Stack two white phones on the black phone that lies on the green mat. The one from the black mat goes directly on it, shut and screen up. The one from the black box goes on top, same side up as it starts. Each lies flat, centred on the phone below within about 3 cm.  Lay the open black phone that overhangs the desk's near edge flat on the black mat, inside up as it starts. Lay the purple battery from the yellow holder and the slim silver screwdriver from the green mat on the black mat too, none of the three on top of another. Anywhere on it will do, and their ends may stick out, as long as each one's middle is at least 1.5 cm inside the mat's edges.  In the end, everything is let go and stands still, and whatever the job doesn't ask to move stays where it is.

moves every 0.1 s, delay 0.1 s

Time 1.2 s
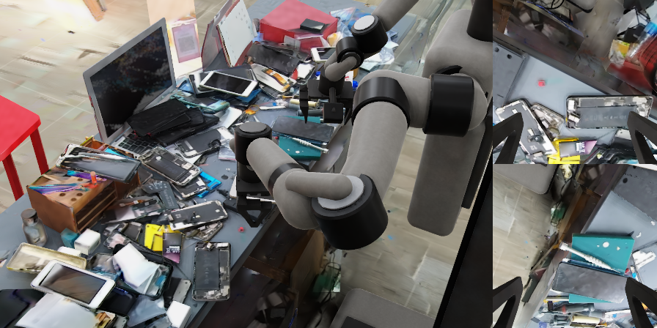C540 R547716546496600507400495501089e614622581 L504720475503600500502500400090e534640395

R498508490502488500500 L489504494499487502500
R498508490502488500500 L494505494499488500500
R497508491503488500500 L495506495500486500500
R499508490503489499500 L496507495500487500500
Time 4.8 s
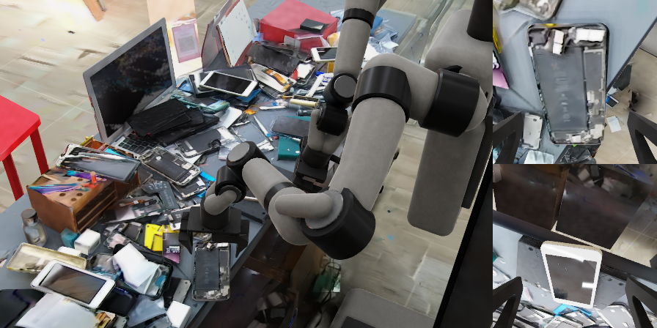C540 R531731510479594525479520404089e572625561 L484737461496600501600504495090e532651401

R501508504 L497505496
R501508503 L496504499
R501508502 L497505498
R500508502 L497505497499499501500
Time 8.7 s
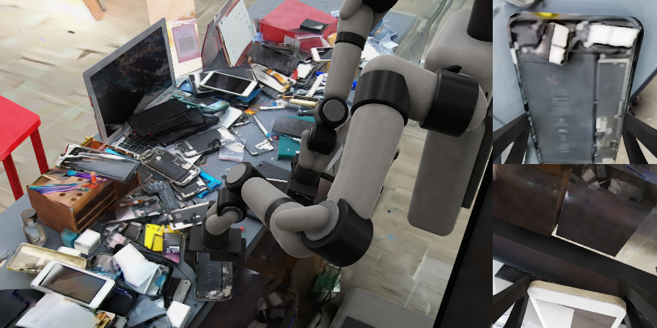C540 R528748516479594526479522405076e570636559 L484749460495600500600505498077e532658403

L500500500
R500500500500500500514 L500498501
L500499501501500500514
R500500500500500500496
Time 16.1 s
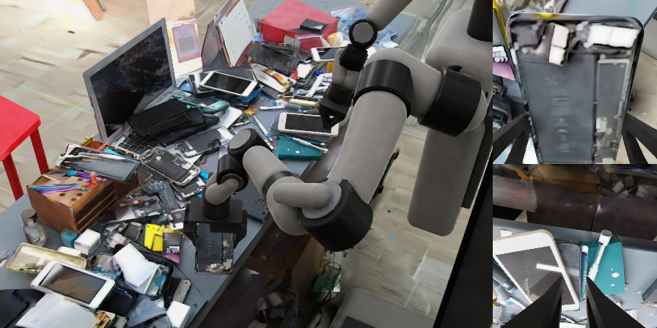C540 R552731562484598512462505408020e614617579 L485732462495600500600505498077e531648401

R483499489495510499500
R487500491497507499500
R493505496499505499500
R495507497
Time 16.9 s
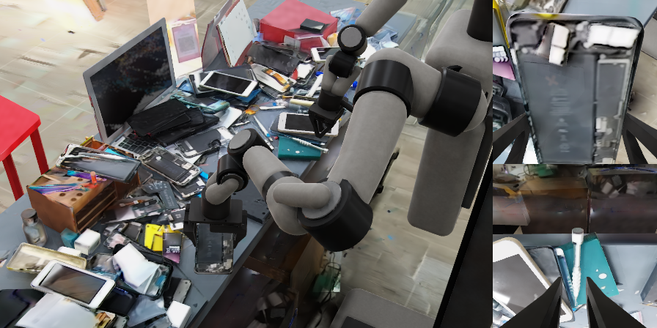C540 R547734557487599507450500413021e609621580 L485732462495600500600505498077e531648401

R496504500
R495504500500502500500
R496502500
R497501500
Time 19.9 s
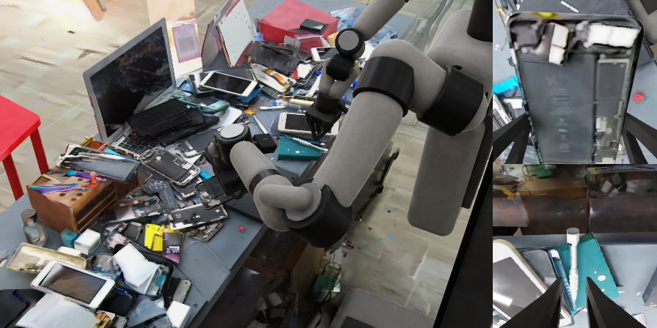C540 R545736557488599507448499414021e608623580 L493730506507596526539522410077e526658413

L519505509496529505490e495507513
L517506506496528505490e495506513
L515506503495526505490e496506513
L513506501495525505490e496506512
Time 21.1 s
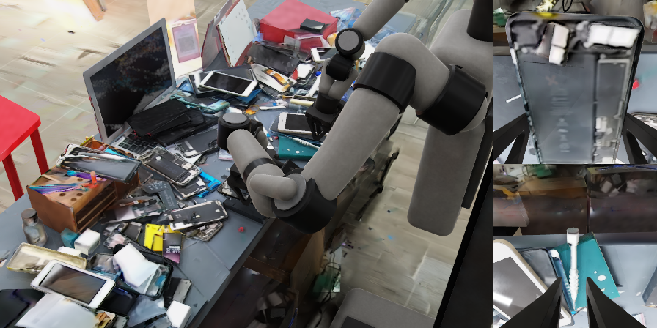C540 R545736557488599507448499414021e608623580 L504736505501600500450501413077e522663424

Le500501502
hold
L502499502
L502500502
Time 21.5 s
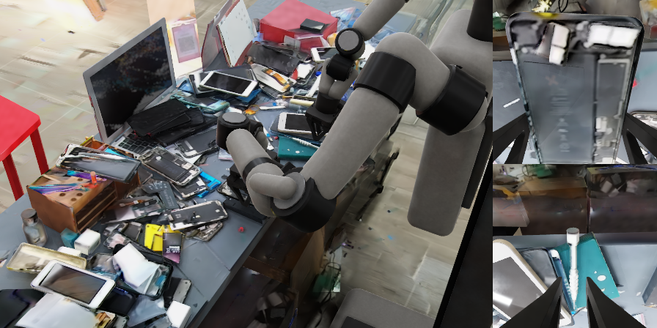C540 R545736557488599507448499414021e608623580 L504736504501600499448500415077e522663424

L502500502
L501500502
L501500501
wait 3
R500506500 L501504500
R499512499 L501508500
R499516498500499500500 L501511502
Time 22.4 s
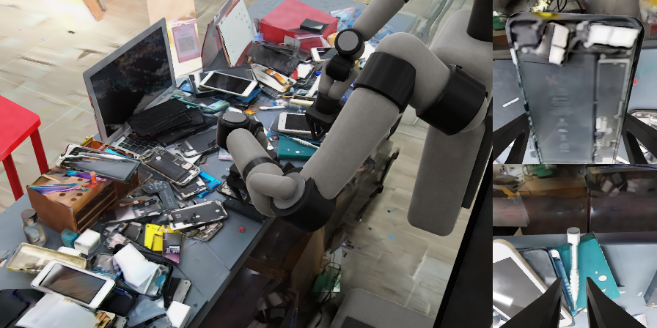C540 R545737558488599507448500415021e608624580 L504736505499600499447499415077e522664425

R499514497 L502511501
R499512498 L502512500
R499512498 L502514501
R498510497 L501513501
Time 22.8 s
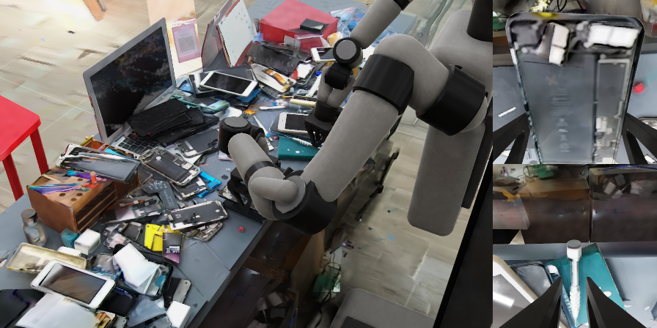C540 R545742558489599508448501415021e605627580 L504741505499600499446499416077e523666426

R499507497 L501510501
R498504497 L500508502
R498504499 L499507501
R498504499 L498504501
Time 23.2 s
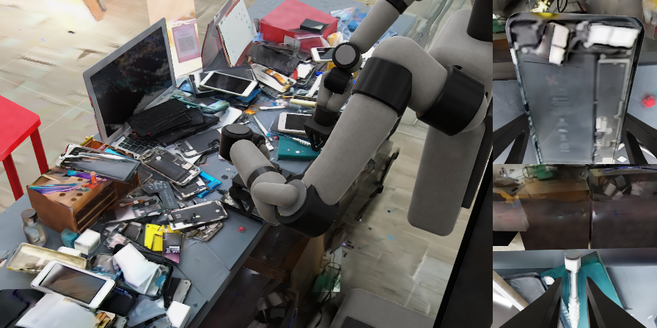C540 R545745557489599508448501415021e604629580 L505745505500600499446499416077e524668427

R498502498499498501480 L498502501500498500514
R498502498499498501480 L499501501500498500512
R499501497498498501490 L499501500500499500510
R500501498499499501490
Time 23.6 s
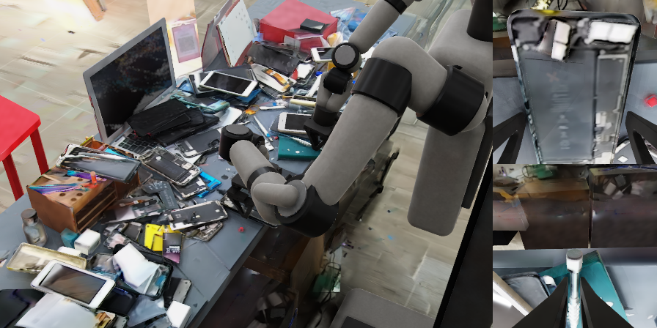C540 R545745557488599508448500414011e604629580 L505745505500600499447499416087e524669427

R501501498499499500491
R502501498
R501495498 L499492500
R501490498 L499483500
R499485497 L500473500
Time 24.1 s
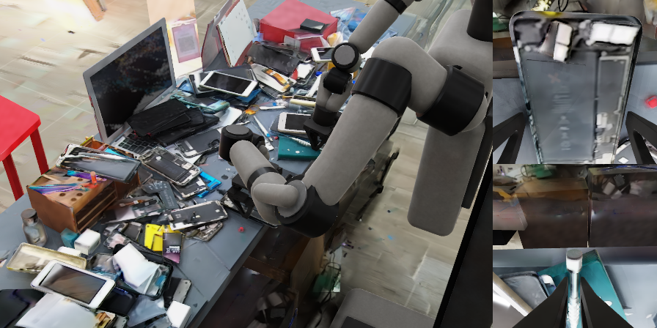C540 R545744557488599507449500414010e604629580 L505745505501600499447500415087e524668427

R498481498 L499467500
R498482498 L498469499
R497484500 L500474498e493475495
R499491501 L502486497e495482497
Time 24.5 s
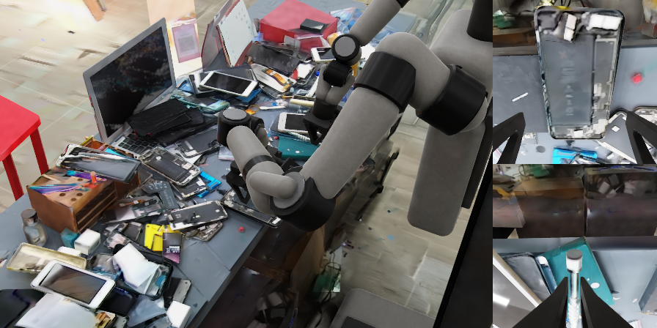C540 R543738555487599506449499414010e605625580 L505734506500600500447500415087e522663425

R501496501 L501493499
R502499501 L502497501
R502499501 L503498501
R502499501 L503498501
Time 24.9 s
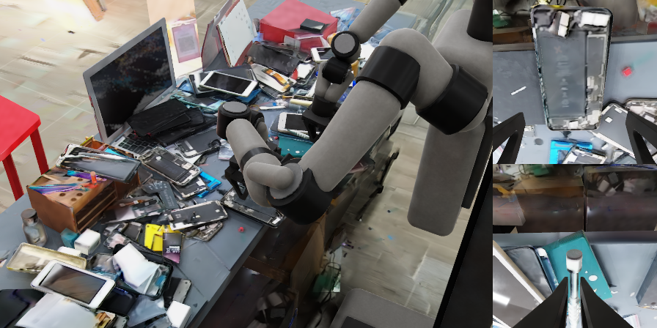C540 R543737555487599506449499414010e606624580 L504731505499600499447498415087e521659425

R502499501 L503498501
R501499500 L503499501
L502499500
hold
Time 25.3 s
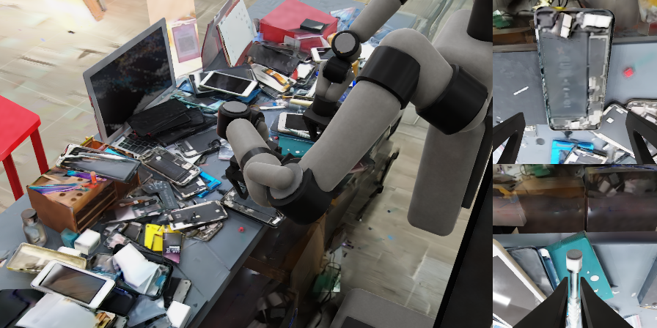C540 R543736556488599506449499414010e606624580 L504731505499600499447499415087e521659424

hold
hold
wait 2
L499500501500499500500e500501500
L497500503501496501500e501502500
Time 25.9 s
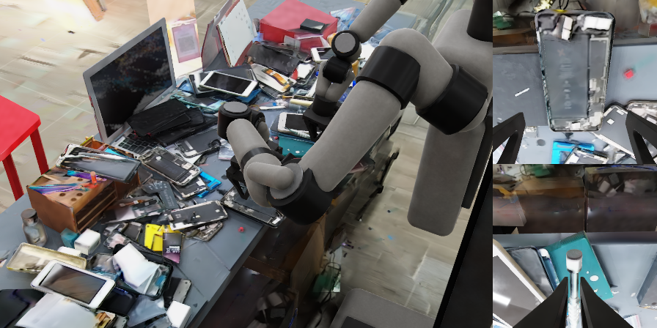C540 R543736556488599506449499414010e606624580 L505731505500600500447500415087e521659424

L492500505502492501500e501503500
L488500507503489501500e502505500
L481500508503484501500e502507500
L477499510504481502500e503509500
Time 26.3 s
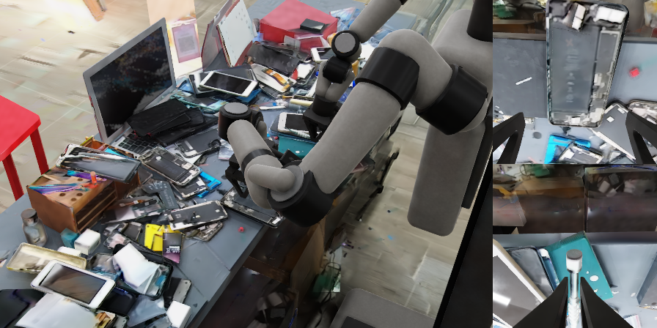C540 R543736556488599506449499414010e606624580 L502731508499600502458502409087e521660424

L475500509504478501500e503510500
L474501507504476501500e504511500
L471500505505473501500e505512500
L469500502505471500500e505513499
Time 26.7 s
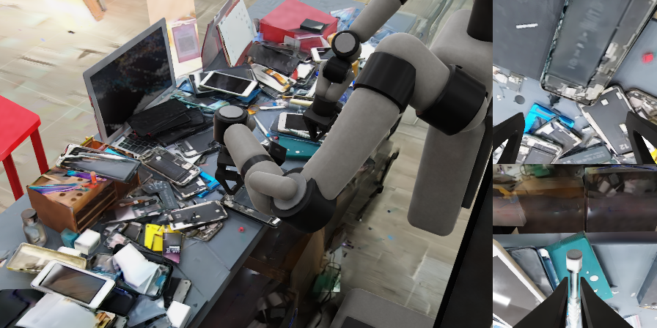C540 R543736556488599506449499414010e606624580 L492731511496600508489507401087e522663423

L469500499505470500500e506514500
L469501495505469499500e506514500
L468502490504468499500e507514499
L469503484504468498500e507514499
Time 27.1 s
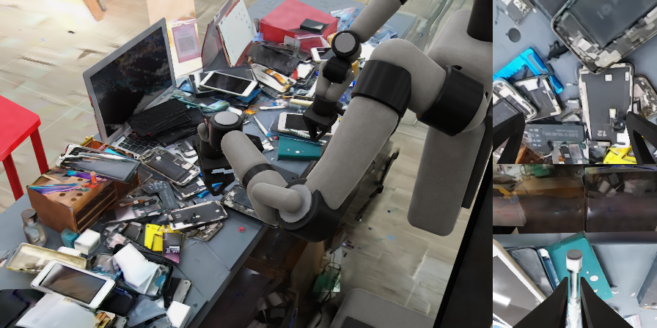C540 R543736556488599506449499414010e606624580 L479730510491599512532515406087e525668423

L471505480504467498500e508514499
L474507475503467497500e509514498
L479507473503468497500e509514499
L481507470503469497500e509513498
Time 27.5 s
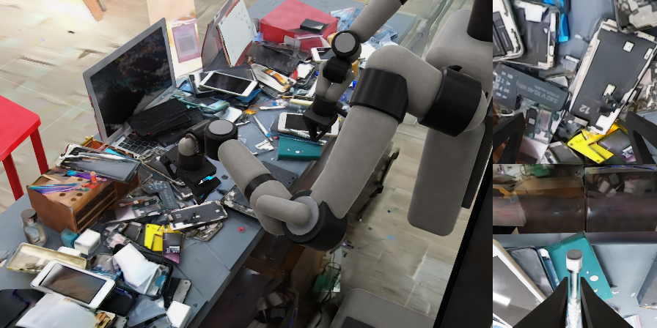C540 R543736556488599506449499414010e606624580 L466732501487598513571519432087e527673422

L485508469503470496500e509512498
L489509469503472496500e508512499
L493509470503474496500e508511499
L497509472502476496500e508510499
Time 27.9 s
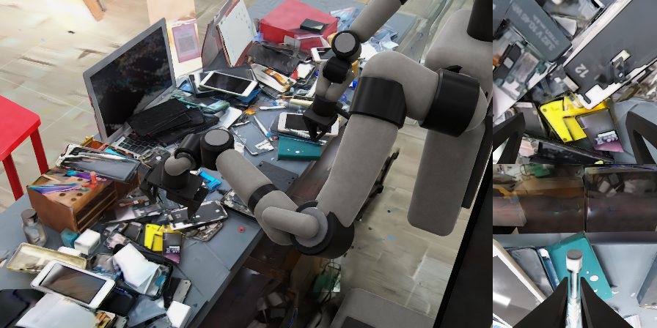C540 R543736556488599506449499414010e606624580 L459734489485598511593518468087e531677421

L499508476502478496500e507509500
L500506479502482496500e506507500
L500505482501486497500e505506500
L501504487501489498500e504504500
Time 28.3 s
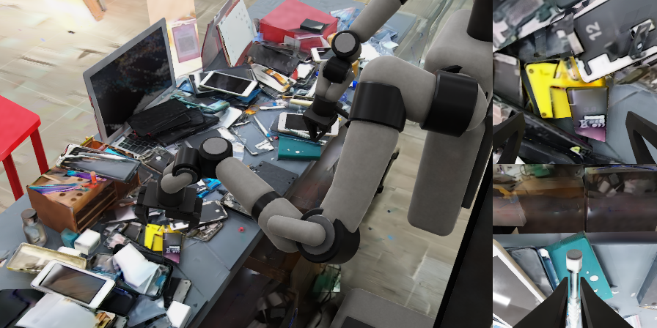C540 R543736556488599506449499414010e606624580 L458737479485598509599515496087e533680420

L502503494501494498500e503503500
L500500497e501502500
hold
hold
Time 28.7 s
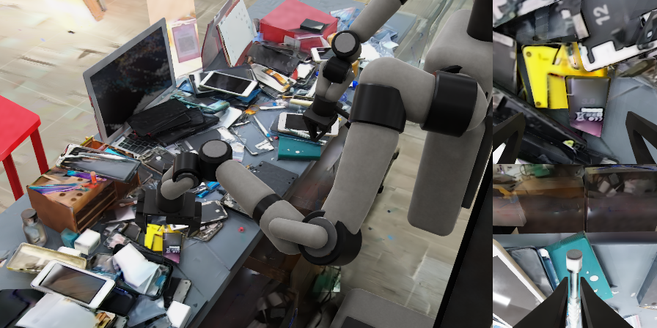C540 R543736556488599506449499414010e606624580 L458738477486599508599514503087e534681420

hold
hold
hold
hold
R491500488
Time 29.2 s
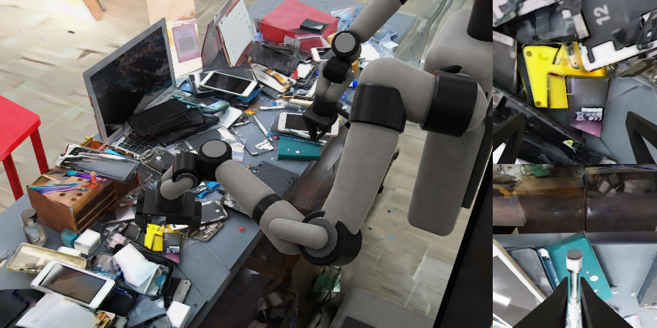C540 R543736556488599506449499414010e606624580 L458738477486599509599513503087e534681420

R483500476
R479499472
R480499469
R480501470
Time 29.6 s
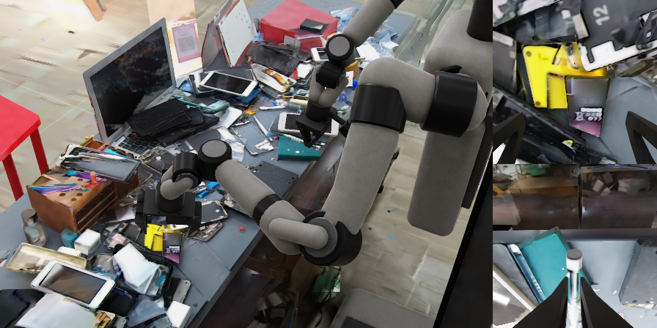C540 R539736550488599507449500414010e602626579 L458738477487599509599513504087e534681420

R476500465
R482500473
R484501476500501501491
R481501476
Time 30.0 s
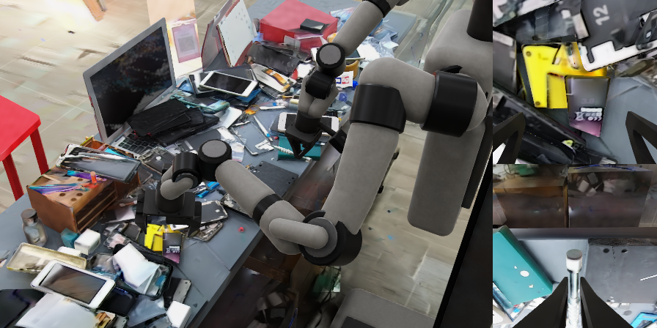C540 R532736538488599507450500414010e594631577 L458738477487599509599513504087e534681420

R476500466
R483499473
R485502475
R481503474
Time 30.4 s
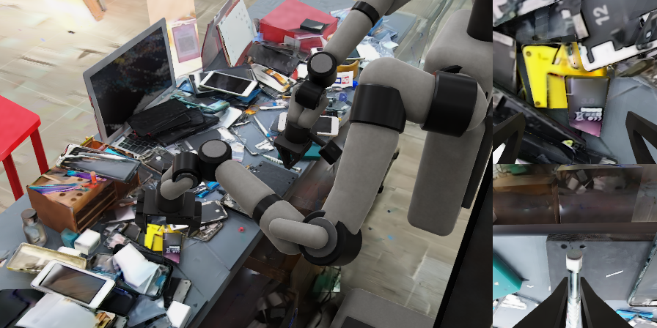C540 R525735529487599507449499414010e588634574 L458738477487599509599513504087e534681420

R476502467
R483511471
R489522481
R495524491
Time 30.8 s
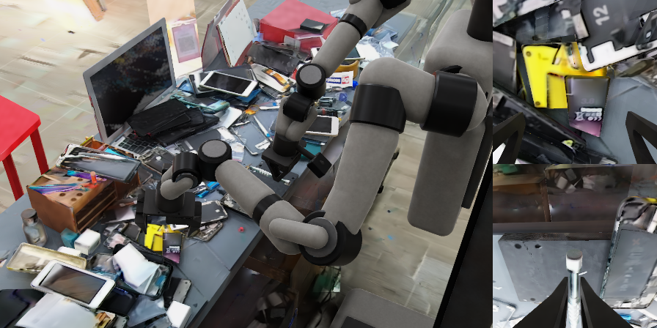C540 R518738519488599507449499414010e580640570 L458738477487599509599513504087e534681420

R497519496
R498512496
R498508495
R498504496499500501514
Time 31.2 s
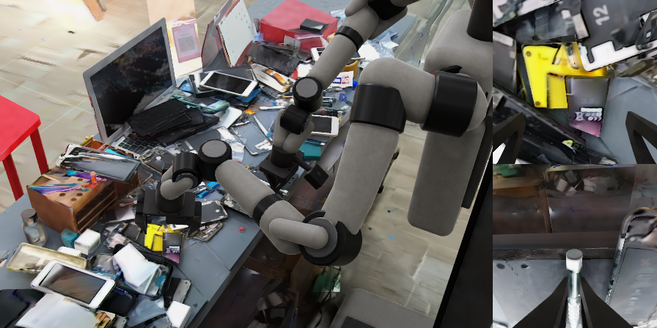C540 R518745519489599508448500415010e578645568 L458738477487599509599513504087e534681420

R498502496499500501513
R497501497499500501511
R497501497
R498501497
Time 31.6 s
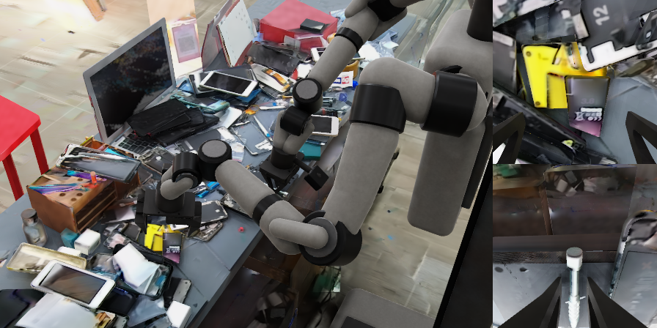C540 R518745518489599507448500415022e578646567 L458738477487599509599513504087e534681420

R499500497
R498490500
R498480502500501501500
R497476509499508502500
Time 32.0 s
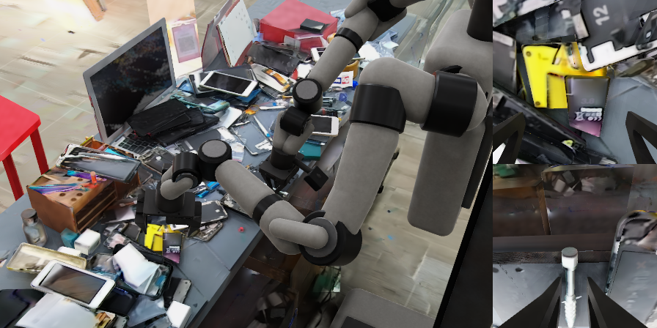C540 R517744517488599506448499415022e578646568 L458738477487599509599513504087e534681420

R496480519499516503500
R497486528499519503540
R498487530498520503540
R496489529498521503540
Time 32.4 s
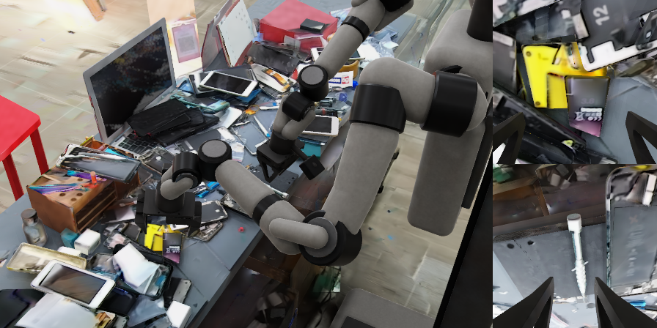C540 R515737523484598506433493426045e583642571 L458738477487599509599513504087e534681420

R497493525498520503535
R498495523497519503524
R498496522496520504510
R497497526497520504500
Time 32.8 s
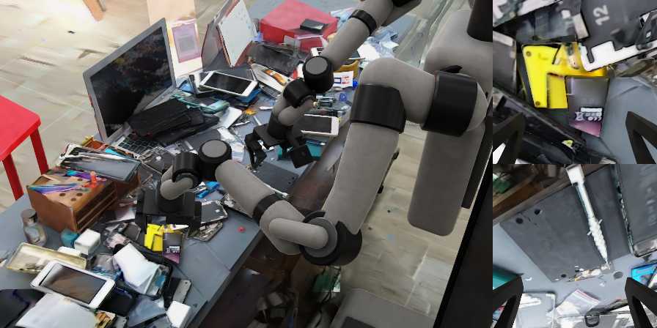C540 R513733532480598508416487448089e588641575 L458738477487599509599513504087e534681420

R497497526497520503500
R497497525496520503500
R496497525496520504500
R498498525497520504500
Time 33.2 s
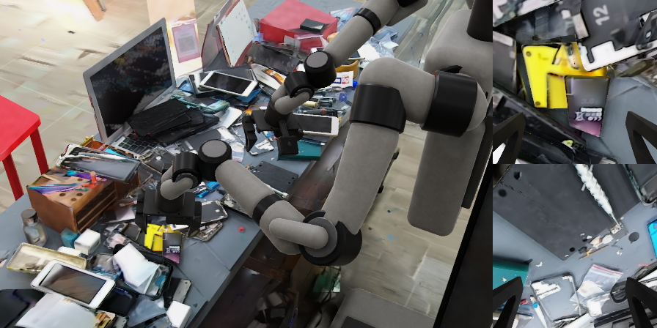C540 R511732542476597510406480473089e592643577 L458738477487599509599513504087e534681420

R498498525497520504500
R497497525496519504500
R497497526496519504500
R498498526497520503500
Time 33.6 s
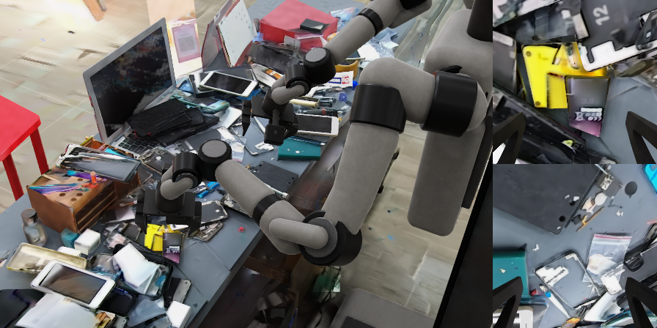C540 R509730551473595512404473500089e595645578 L458738477487599509599513504087e534681420

R498498524497520503500
R497497524497519504500
R497498525497519504500
R498499525496519504500
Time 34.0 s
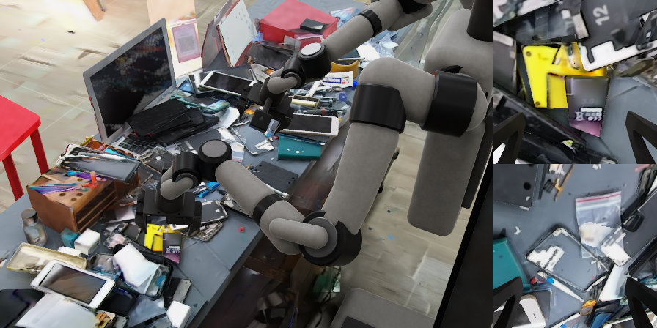C540 R507728561471594516409467527089e596649579 L458738477487599509599513504087e534681420

R498499524495519504500
R499499525494519505500
R499499525494519505500
R500500526494519505500
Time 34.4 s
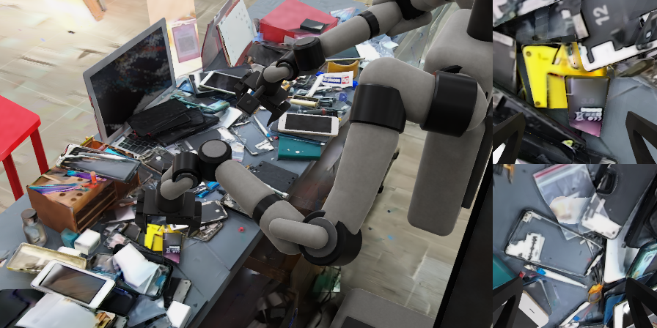C540 R505727571468593518423464552089e598654579 L458738477487599509599513504087e534681420

R498500523493518505500
R498500523493518505500
R498500522494517505500
R497500521494517506500
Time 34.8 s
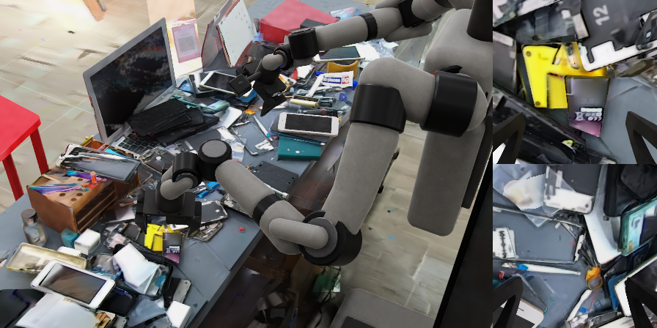C540 R504725580465592519439463570089e600659579 L458738477487599509599513504087e534681420

R496500521493518506500
R496500521493518506500
R496500520493518506500
R496501519492517506500
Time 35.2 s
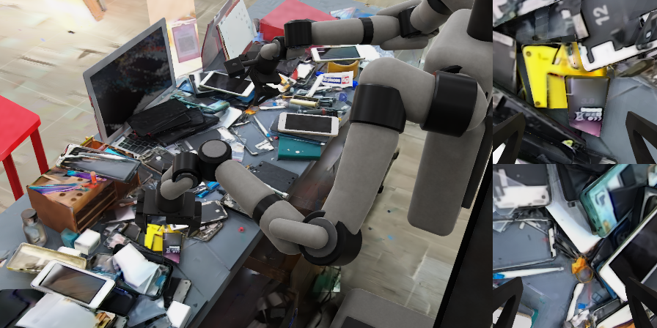C540 R502724592461590521466465587089e600667576 L458738477487599509599513504087e534681420

R496501520492517506500
R496500520493518506500
R495499519493518506500
R493499518493517506500
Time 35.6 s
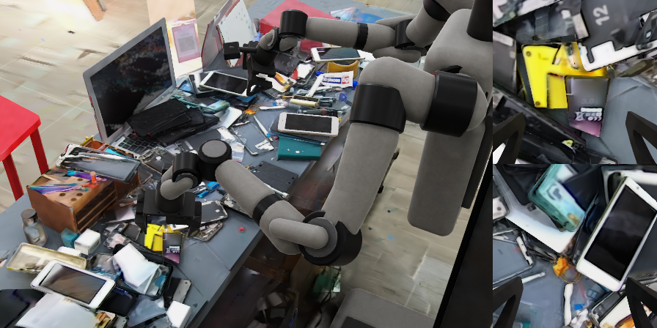C540 R500722602459588524493471595089e598674572 L458738477487599509599513504087e534681420

R493499519493517506500
R494498519493517506500
R494498518493517507500
R495500510495510504500
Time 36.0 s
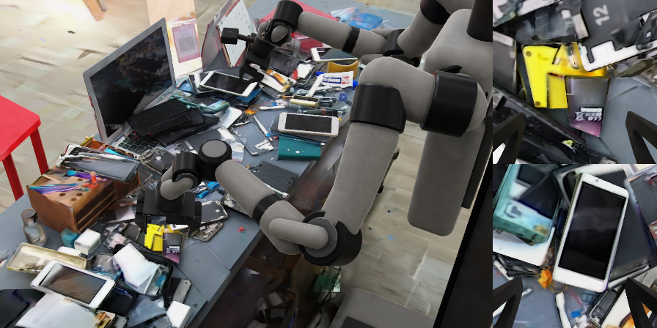C540 R499721611458586527519479596089e592679566 L458738477487599509599513504087e534681420

R496502508496509504500e489500494
R496500512496511504500
R496497514496511505500
R493499506498506504500
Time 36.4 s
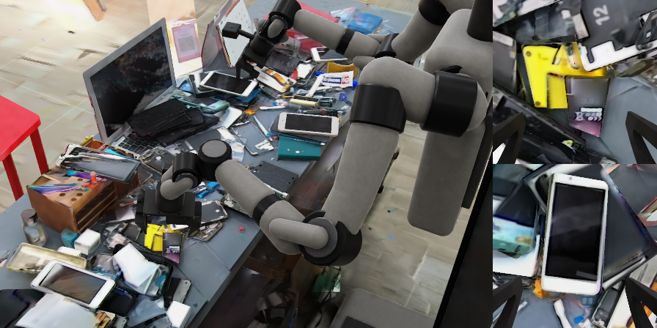C540 R499723616458587528535487593089e587680563 L458738477487599509599513504087e534681420

R494504502499502502500
R497506503
R499504506501501501500
R498501505
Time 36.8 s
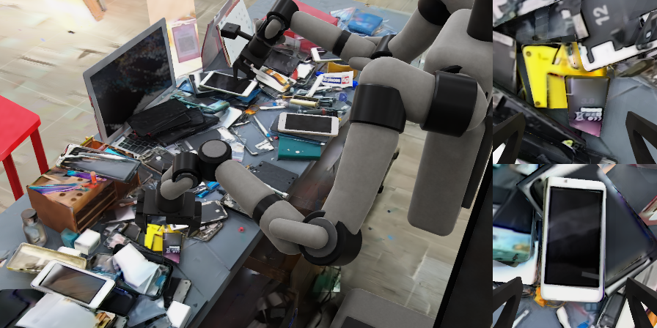C540 R497725616458586528538489592089e585680561 L458738477487599509599513504087e534681420

R498502504501501501500
R499504504500502501500
R499503504
R499500504
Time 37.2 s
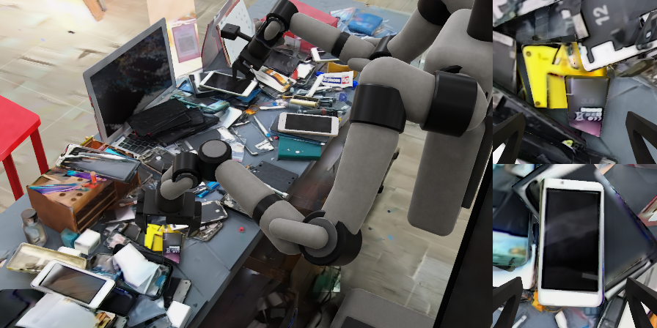C540 R497726617457586528540490591089e584680561 L458738477487599509599513504087e534681420

R499499503
R500499503
R499498503
R499498503
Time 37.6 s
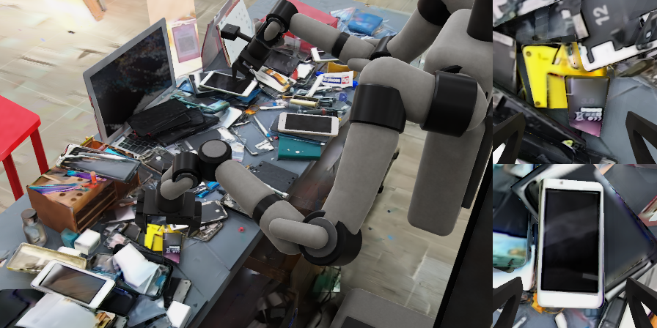C540 R497727618457586528540490591089e584680561 L458738477487599509599513504087e534681420

R500499502
hold
hold
R500505499
R501509498500499500500
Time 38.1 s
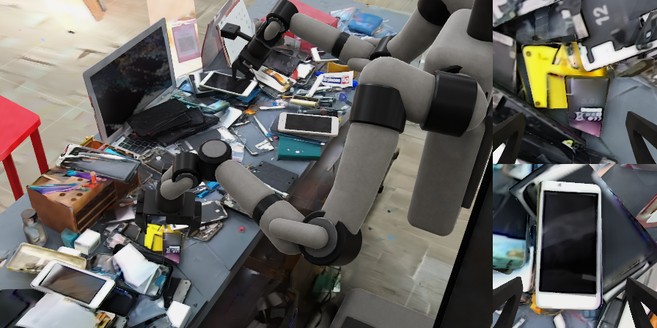C540 R496726618457585529540489591089e584680561 L458738477487599509599513504087e534681420

R502513496
R502513495
R501509496500498499500
R500506497
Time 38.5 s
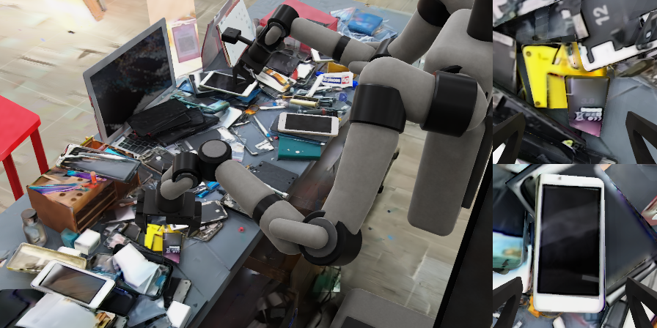C540 R497730618456585529540489591089e585681560 L458738477487599509599513504087e534681420

R500506498
R501508498
R501509498
R501508497
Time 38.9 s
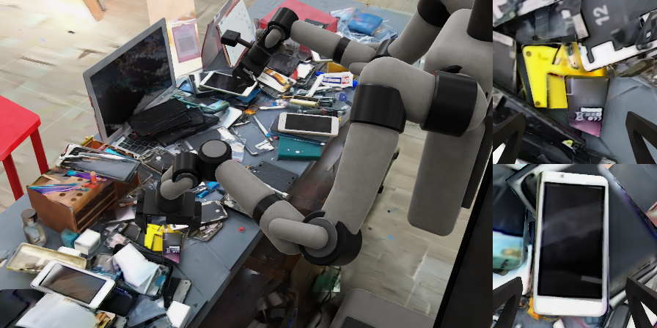C540 R497731618456585529539489591089e585682560 L458738477487599509599513504087e534681420

R501506498
R500504498
R499502498
R499501498
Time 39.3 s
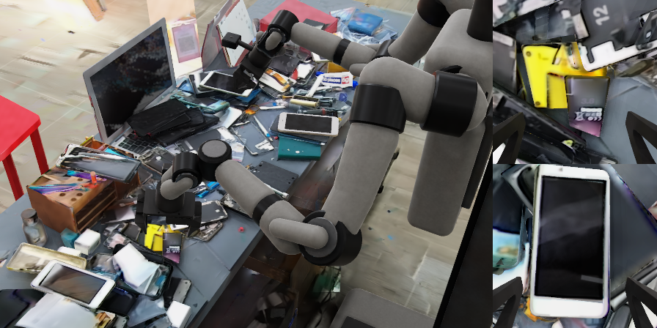C540 R497733618457585529539489592089e585682560 L458738477487599509599513504087e534681420

R499501497
R499501497
R499501498
R499501498
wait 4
R499502499 L503506499500500499470
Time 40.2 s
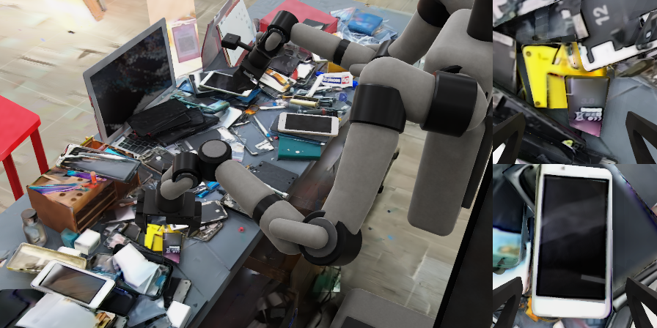C540 R497733617457585529538489592089e585682559 L458738477487599509599513504087e534681420

R499504498 L506511499501500498470
R499503498 L506511499501500498482
R500504499 L503512499
R501506500 L498513500
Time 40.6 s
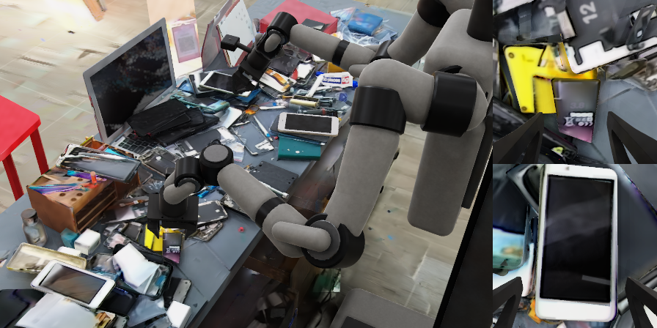C540 R496734617456585528538489592089e584682559 L461741477489599510599511503055e535682420

R502506501 L498514499
R502507501 L500513499
R501507501 L499512500
R501507501 L498509500
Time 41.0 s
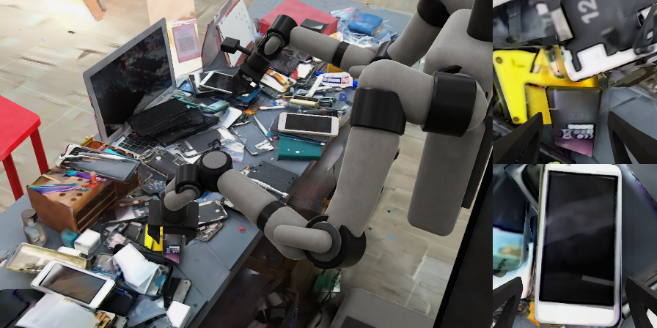C540 R496736616456585528538489592089e584682559 L461745477489599510599511503055e536684421

R502506501 L499506499
R502503502500501500470 L498502500500499501467
R502502502500501500470 L498502499500499501467
R502501501500501500480 L499502499500500501480e498496498
